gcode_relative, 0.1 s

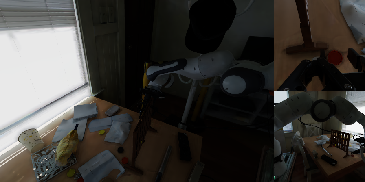R 690 99 45, -23 67 -70, 94 33 0, 48. Camera 288 590 642, 59 -61 -53, -71 -70 3

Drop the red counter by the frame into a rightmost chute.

G91 G1 X0.0 Y0.0 Z0.0 A0.0 B0.0 C0.0 S47.2
